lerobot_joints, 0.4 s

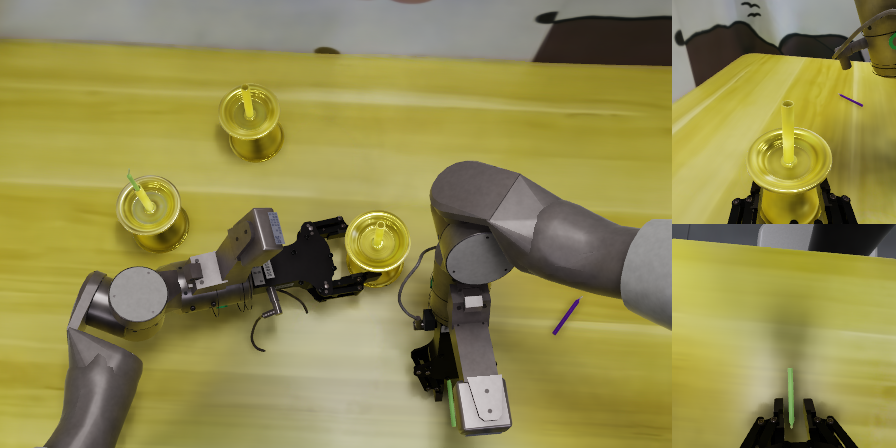R joints 90 15 -130 -78 12 -46 62, 295 -90 13, -44 -4 -90, -9 100 0, 18. L joints -9 20 21 -77 -10 -4 -56, 444 15 44, 30 -93 -23, -95 -31 0, 51. Camera 156 33 971, 33 1 -94, 4 -100 0
{"right_j1.pos": 90.1, "right_j2.pos": 15.2, "right_j3.pos": -129.8, "right_j4.pos": -77.6, "right_j5.pos": 12.4, "right_j6.pos": -45.9, "right_j7.pos": 62.0, "right_grip.pos": 26, "left_j1.pos": -9.4, "left_j2.pos": 19.7, "left_j3.pos": 20.8, "left_j4.pos": -76.5, "left_j5.pos": -9.6, "left_j6.pos": -3.6, "left_j7.pos": -56.1, "left_grip.pos": 72}

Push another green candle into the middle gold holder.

{"right_j1.pos": 89.5, "right_j2.pos": 15.3, "right_j3.pos": -129.8, "right_j4.pos": -77.5, "right_j5.pos": 11.4, "right_j6.pos": -45.8, "right_j7.pos": 61.3, "right_grip.pos": 6, "left_j1.pos": -11.0, "left_j2.pos": 17.4, "left_j3.pos": 22.3, "left_j4.pos": -74.6, "left_j5.pos": -8.3, "left_j6.pos": -3.4, "left_j7.pos": -54.7, "left_grip.pos": 50}
